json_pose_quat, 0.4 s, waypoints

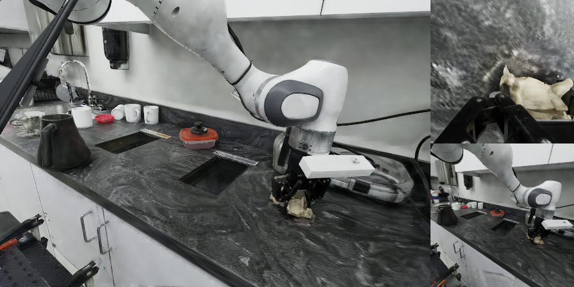R 537 -457 15, -1 0 -100, -67 74 1, 56. Camera 46 -507 348, 80 48 -36, 53 -84 7
{"arm": {"position": [0.537, -0.457, 0.015], "rotation": [0.006, 0.359, -0.933, -0.001], "gripper": 0.056}}

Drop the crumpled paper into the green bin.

{"arm": {"position": [0.505, -0.418, 0.053], "rotation": [0.004, 0.359, -0.933, -0.001], "gripper": 0.016}}
